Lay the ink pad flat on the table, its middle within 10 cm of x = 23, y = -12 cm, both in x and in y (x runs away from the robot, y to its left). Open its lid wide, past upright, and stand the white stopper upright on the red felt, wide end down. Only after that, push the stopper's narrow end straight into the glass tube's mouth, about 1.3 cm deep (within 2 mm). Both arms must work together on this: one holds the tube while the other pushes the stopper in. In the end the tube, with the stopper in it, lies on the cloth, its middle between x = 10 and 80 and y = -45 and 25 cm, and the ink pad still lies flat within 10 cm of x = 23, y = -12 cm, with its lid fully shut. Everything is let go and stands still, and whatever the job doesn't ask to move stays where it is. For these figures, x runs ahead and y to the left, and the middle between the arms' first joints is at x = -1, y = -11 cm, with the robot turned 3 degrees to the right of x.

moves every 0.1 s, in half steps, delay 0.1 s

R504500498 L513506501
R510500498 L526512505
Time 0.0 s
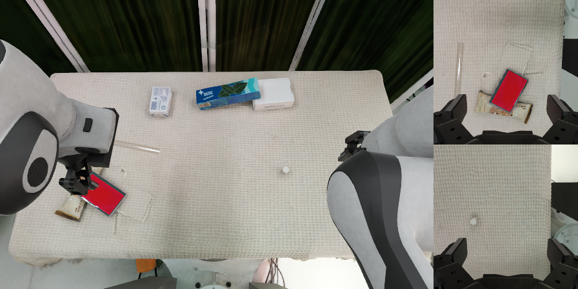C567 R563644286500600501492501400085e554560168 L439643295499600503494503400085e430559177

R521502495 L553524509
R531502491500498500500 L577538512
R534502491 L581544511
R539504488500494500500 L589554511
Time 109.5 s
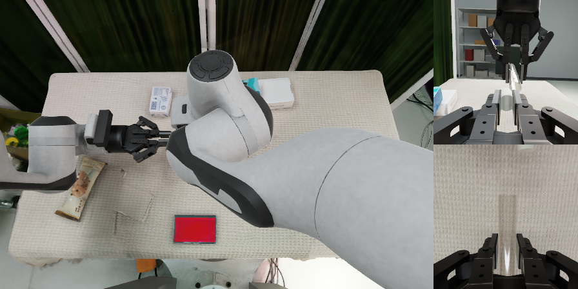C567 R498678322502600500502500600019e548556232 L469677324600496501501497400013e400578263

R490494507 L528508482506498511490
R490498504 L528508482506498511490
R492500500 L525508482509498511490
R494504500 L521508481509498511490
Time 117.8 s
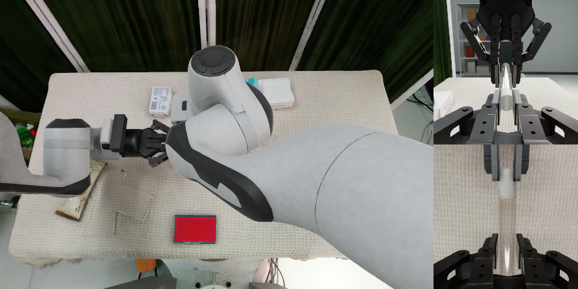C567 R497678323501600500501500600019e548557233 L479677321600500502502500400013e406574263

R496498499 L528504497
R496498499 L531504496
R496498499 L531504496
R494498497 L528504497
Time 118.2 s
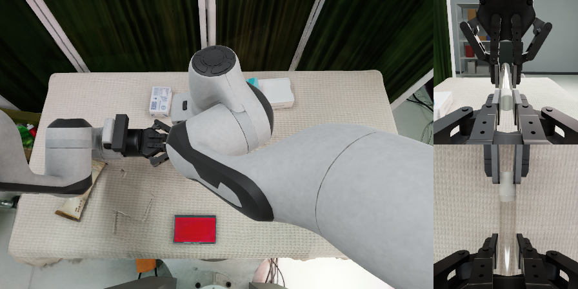C567 R498678323501600500501500600019e548557233 L479677321600500502502500400013e406574263

R494498497 L520504497
R494498497 L514502497
R494498497 L514502497
R494498497 L514502497
R494498497 L514502497
R494498497 L514502497
R494498497 L514502497
R494498497 L514502497
R494498497 L514502497
R494498497 L513504495
R496498499 L508504497
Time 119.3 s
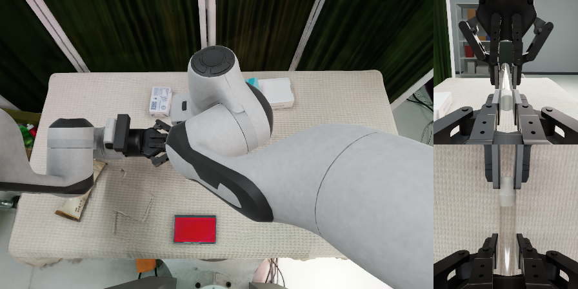C567 R497678323501600500500500600019e548557233 L480677321600499501501500400013e406574263

R497498500 L504504498
R497498500 L504502498
R497498500 L504502498
R497498500 L504502498500500503529
R497498500 L504502498500500503529
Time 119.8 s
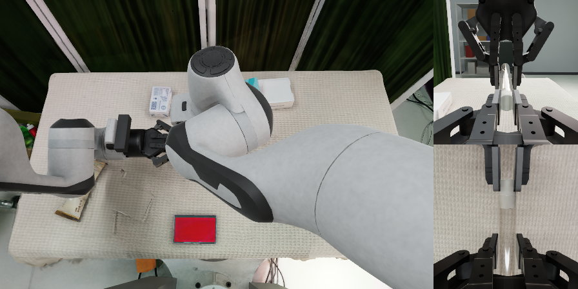C567 R497678323501600500500500600019e548557233 L481677321600499502502500400013e406574263

R497498500 L504502498500500503529
L501502496500500503520
R509498505 L494500494500500500508
R513500507499506501490 L489500497
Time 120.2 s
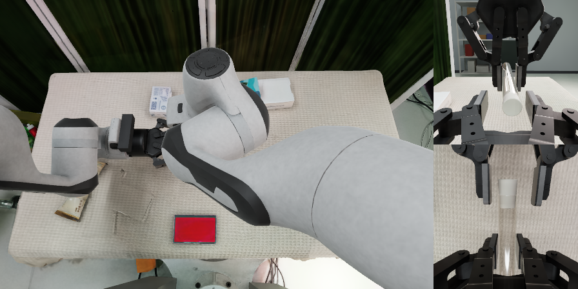C567 R495677322501600500498500600019e547557232 L483677321600500501501500400042e407574263

R513502507499506501490 L489498497
R510502507 L487498499
R506502503 L489498497
L490496496
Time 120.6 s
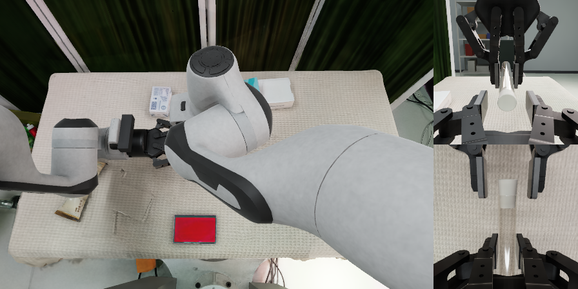C567 R497677323501600500500500600019e548557232 L482678321600501502502500400042e407574263

L494496497
L498496496
L490494496
L483494495
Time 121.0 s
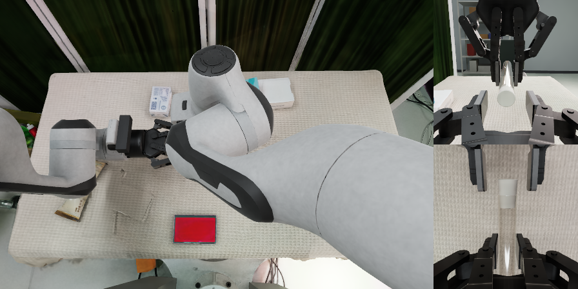C567 R497677323500600500501500600019e548557232 L481678321600500503503500400042e406574263

L457494495
L435494496
R497512500 L414488495
R497524500 L402482498502506504500
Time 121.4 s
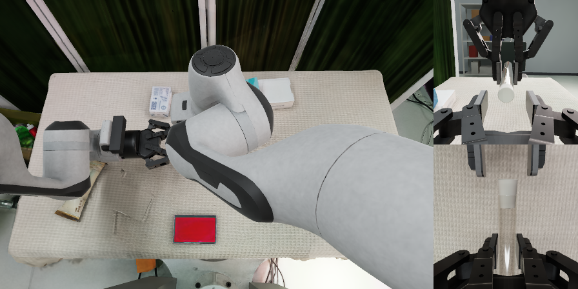C567 R497677323500600500501500600019e548557232 L476677321600499504504500400042e405574262

R497528500 L417480500502506504500
R497558500 L426478502499506504500
R497584500 L435478501497508503500
R499590501 L448482500496508504500
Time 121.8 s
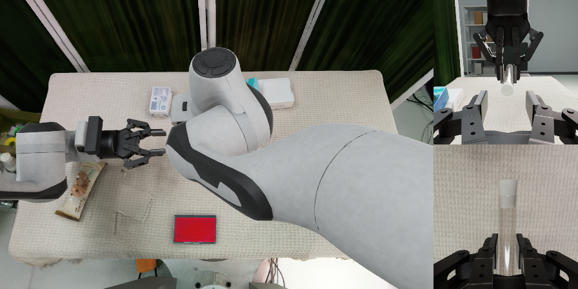C567 R497681323499600499502501600019e548558235 L462674321600499506506502400042e402573259

R503602503 L456484500496508504500
R503608506 L462488499494508503500
R504610507 L466488498494510503500
R503586506 L473492499493510504500
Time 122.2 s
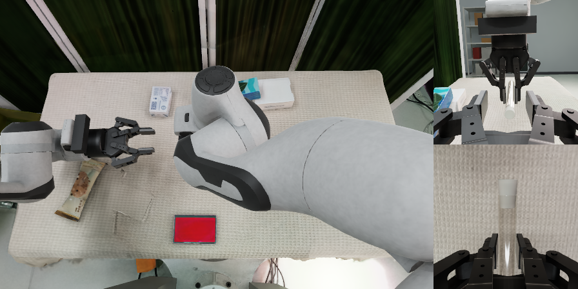C567 R497692322499600499502501600019e548561242 L457673321600499506506503400042e401573257

R502580507 L479494499493508504500
R502568507 L483494500493508504500
R502562510506496497490 L487496499494508503500
R500558508506496497490 L487496499496508504500
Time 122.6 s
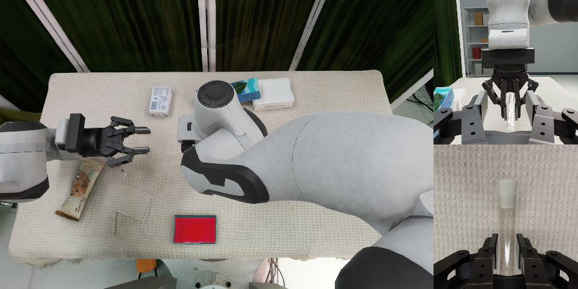C567 R497704322499600498502502600019e547565249 L454672321600499505505502400042e400572257

R500548508 L487496499496508504500
R500542508 L487496499496508504500
R500536508 L486496497494508503500
R500534511 L486496497494508503500
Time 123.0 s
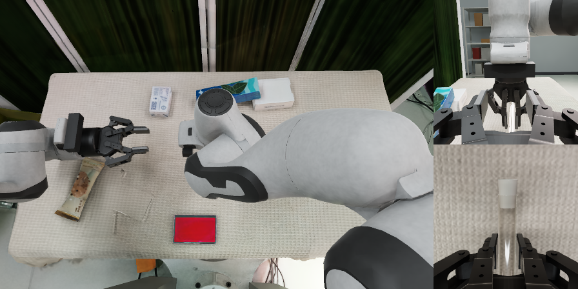C567 R497709322499600499502501600019e547567253 L454672321600499505506502400042e400572256

R499534510 L487496499493508504500
R499534510 L487498499494508506500
R499532510 L489498497494508506500
R499532513 L489498497496508504500
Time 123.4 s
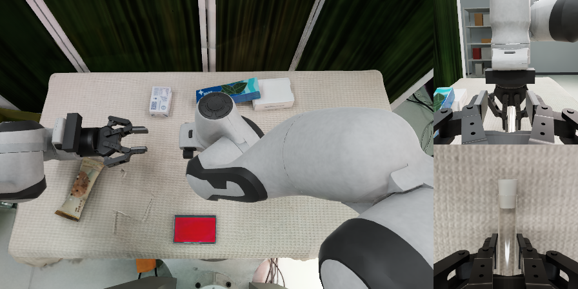C567 R497711321499600499502501600019e546568254 L453671321600499506506502400042e400572256

R499526513 L490498499494508503500
R499522513 L490498499494508503500
R497518514 L491498497494508503500
R497514514 L493498499494508503500
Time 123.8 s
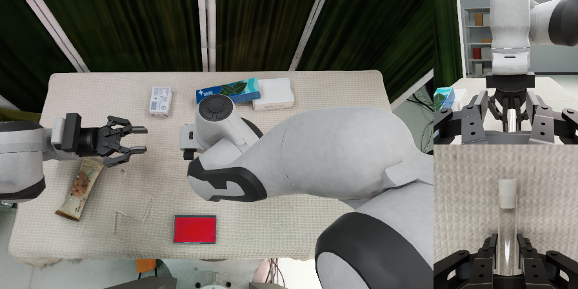C567 R497713321499600499502501600019e546569255 L452671321600499505505502400042e400572256

R497514514 L493498502496508504500
R497514511 L494500503497506503500
R497512506
R499508504
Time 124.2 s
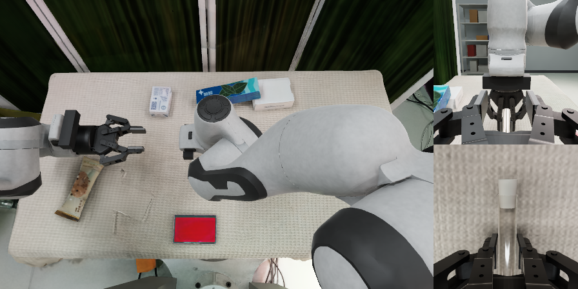C567 R497714323500600500501500600019e546570256 L451671321600501502502500400042e400572256

R500502500 L504502498
L504504498
L504504498
L504504498
L504504498
L504504498
L504504498
L504504498
hold
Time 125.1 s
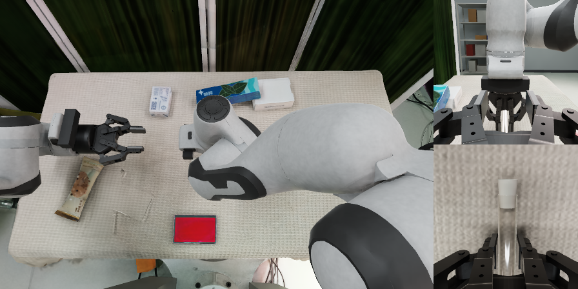C567 R497715323500600501501499600019e546571257 L451671321600501501501500400042e400572256

hold
hold
R501498499499500499526
R501498499499500499526
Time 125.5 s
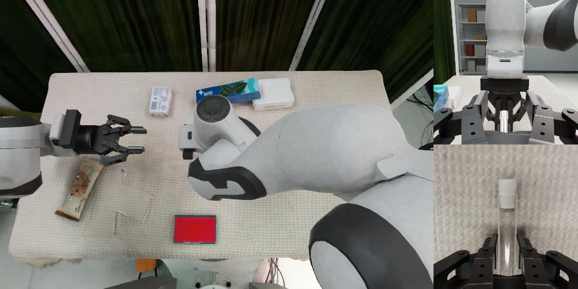C567 R497715323500600501501499600019e546571257 L452671321600501501501500400042e400573257

R501498499499500499526
R501498499499500499516
hold
hold
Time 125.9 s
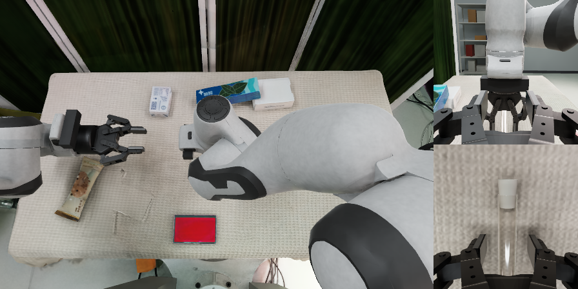C567 R497715323500600501501499600045e546571257 L452671321600500501501500400042e400573257

hold
hold
hold
hold
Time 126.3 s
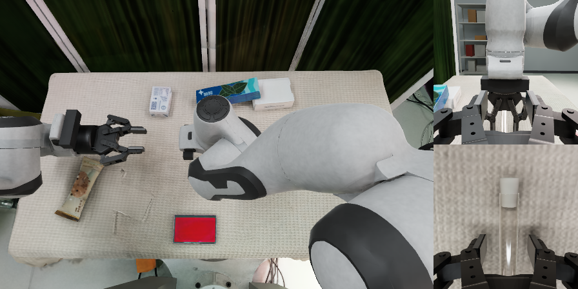C567 R497715323501600500501500600045e546571256 L452671321600500501501500400042e400573257

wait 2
R499484501
R499472501
R499440501
R499410499
R501388496
R506376494
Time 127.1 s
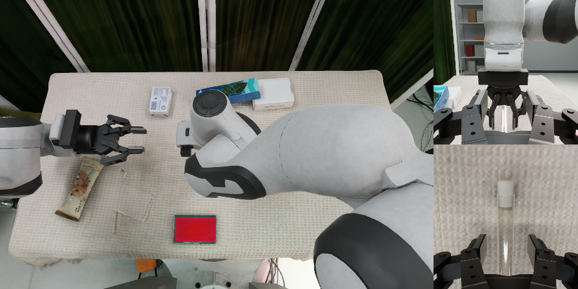C567 R496707324502600500502500600045e546568252 L452671321600500501501500400042e400573257

R508394491
R511418488
R511454486499496504500
R510482484497496506500
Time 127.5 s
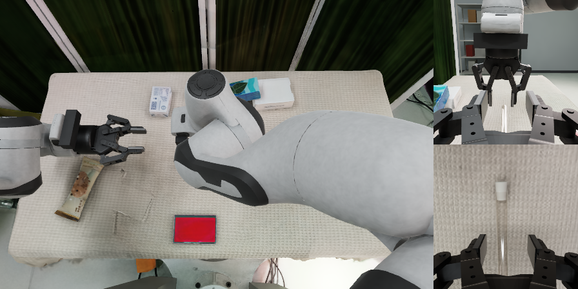C567 R496692325503600502503498600045e547562245 L452671321600501501501500400042e399573257

R508498483497496506500
R508504483496496504500
R507502484497496506500
R505500486497496506500
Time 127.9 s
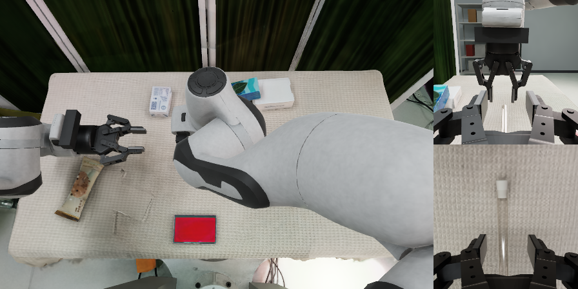C567 R496692324503600501503499600045e547561243 L452671321600501501501500400042e399573257

R504498490499496504500
R504496496
R501494499
R499496499
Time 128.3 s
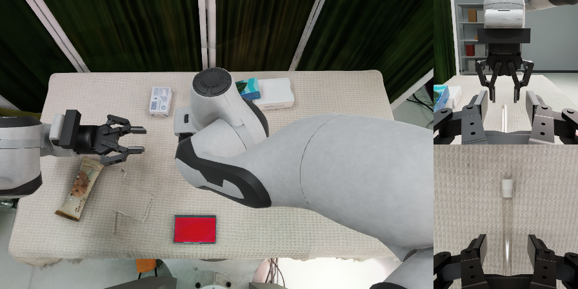C567 R497693323501600500501500600045e548561243 L452671321600501501501500400042e399573257

hold
hold
hold
hold
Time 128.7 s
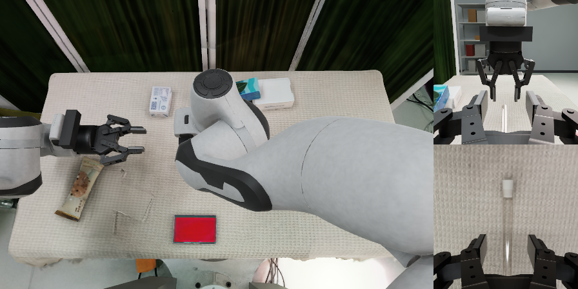C567 R497692323501600500501500600045e548561242 L452671321600501501501500400042e399573257

hold
hold
hold
hold
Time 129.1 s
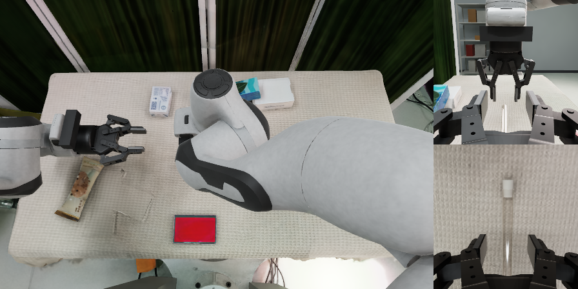C567 R497692323501600500501500600045e548561242 L452671321600501501501500400042e399573257

hold
hold
hold
hold
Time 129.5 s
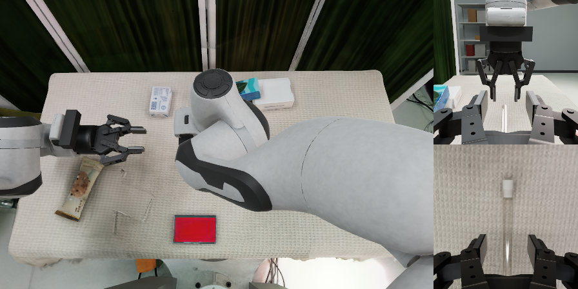C567 R497692323501600500501500600045e548561242 L452671321600501501501500400042e399573257

hold
hold
hold
hold
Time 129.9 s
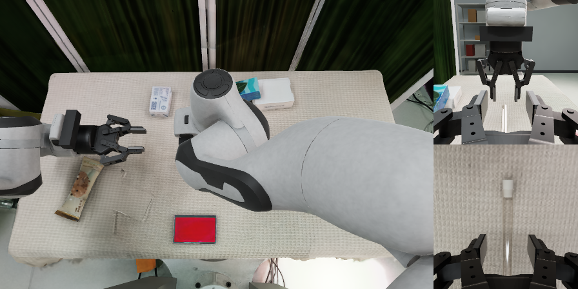C567 R497692323501600500501500600045e548561242 L452671321600501501501500400042e399573257

done
